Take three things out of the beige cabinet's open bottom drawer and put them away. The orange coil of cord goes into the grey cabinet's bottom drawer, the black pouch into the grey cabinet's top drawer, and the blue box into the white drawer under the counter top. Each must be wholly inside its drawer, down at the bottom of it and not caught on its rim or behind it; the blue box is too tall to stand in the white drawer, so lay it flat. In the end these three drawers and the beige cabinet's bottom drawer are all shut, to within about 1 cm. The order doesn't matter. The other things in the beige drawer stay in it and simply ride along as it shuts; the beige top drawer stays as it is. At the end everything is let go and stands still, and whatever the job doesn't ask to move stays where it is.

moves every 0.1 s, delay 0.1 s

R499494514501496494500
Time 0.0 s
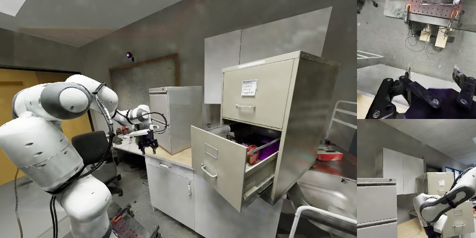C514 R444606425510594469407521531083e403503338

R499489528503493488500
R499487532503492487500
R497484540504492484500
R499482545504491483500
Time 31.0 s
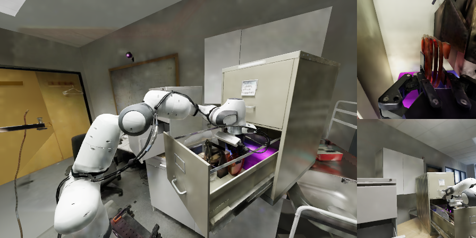C514 R580599398513599505457501590032e456524361

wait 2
R497484500
R496468499
R492448498501497499490
R489432496502495497490
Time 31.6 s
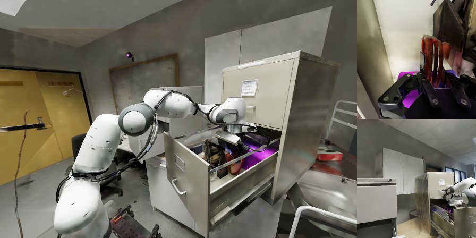C514 R580596398512599505457501590032e456524360

R482421493503491495490
R476415490504489494490
R471415490503487494490
R468417492503487494490
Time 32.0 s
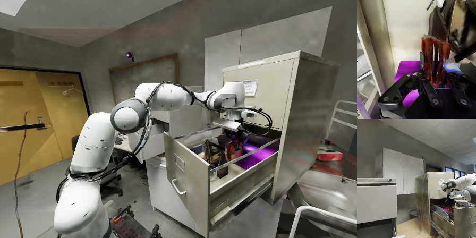C514 R576573397517598511450499587032e451519357

R464424499502488495490
R462430506502489495490
R457438516501491497490
R454442523500492498490
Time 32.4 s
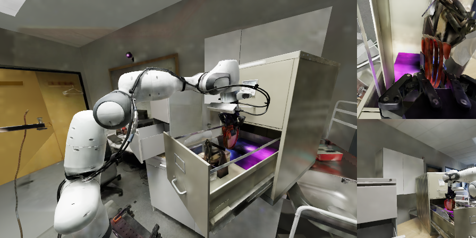C514 R567551399519597516442498582032e443513352

R450448531499494499490
R448451536498497500490
R452460535
R457467532498500501490
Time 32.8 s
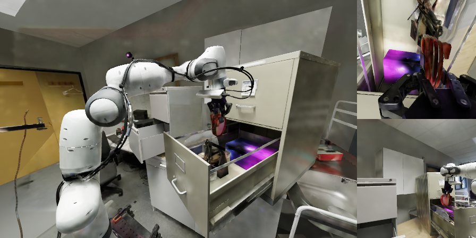C514 R554539408517597517438497578032e438511352

R461473528
R474481517
R474484517
R471486519499501500490
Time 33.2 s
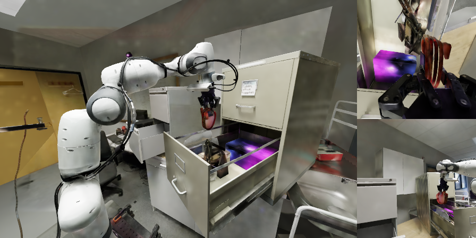C514 R543533418515598516437497578032e436510354

R464485524
R460487527499501500490
R458489528499501500490
R457492528
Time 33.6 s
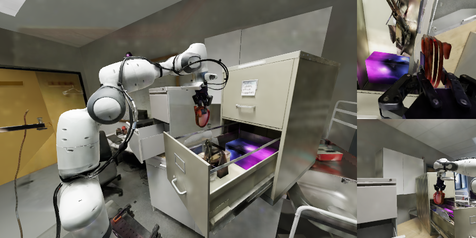C514 R535531426513598516437496578032e434509355

R469494517
R469499516499500500490
R466503516
R461506520
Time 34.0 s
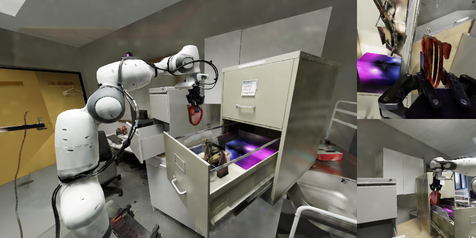C514 R526531434511598516437495577032e431509356

R466505516
R465505518500500499490
R465505520
R463507523501500499490
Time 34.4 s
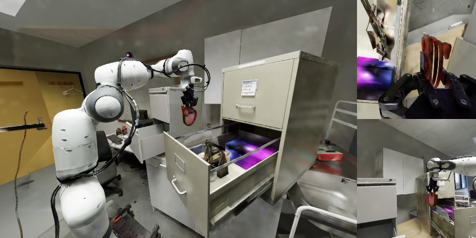C514 R516534442508599514436494577032e429508356

R469505518
R468506519
R467506521
R463507524501500498490
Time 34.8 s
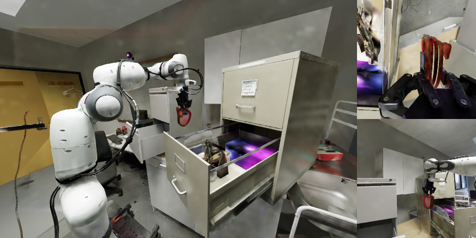C514 R508536449506599514436493577032e426508357

R469505519
R468505519
R468506520
R464507523502500498490
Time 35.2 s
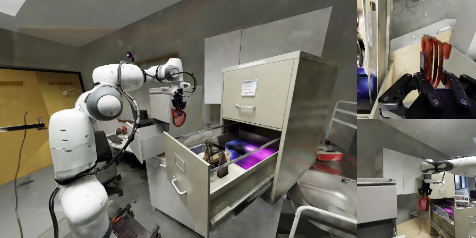C514 R498540457505599514436492576032e424507358

R469505518
R468505519
R467505521
R464506524501500498490
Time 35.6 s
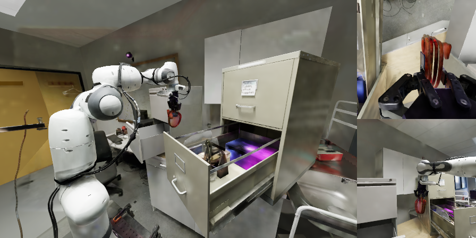C514 R489543465503599515435491576032e423507359

R470505519
R470506521
R470507524502500498490
R467509529
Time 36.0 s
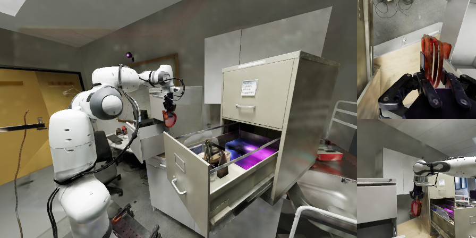C514 R479545471502599515435490575032e422508360

R473507524
R471507525501500498490
R470507526
R467507529502500498490
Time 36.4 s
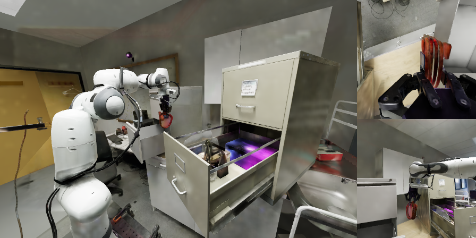C514 R470549479500599514434489575032e421508363

R473504526
R473505527502500498490
R472505528
R469506532502500498490
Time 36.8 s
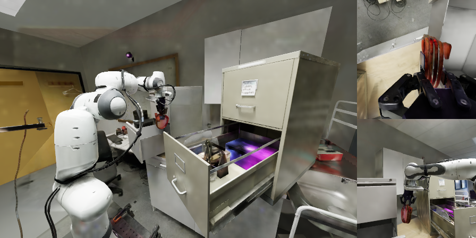C514 R461552486499599515434488574032e420509366

R475504527
R475507527
R475510528501500498490
R473513530
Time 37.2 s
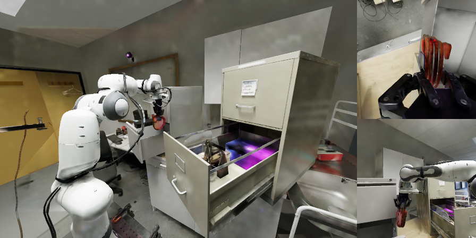C514 R453557493498599514434488574032e420511370

R471518532501499498490
R471522532501499497490
R473523530501499497490
R476526528500498497490
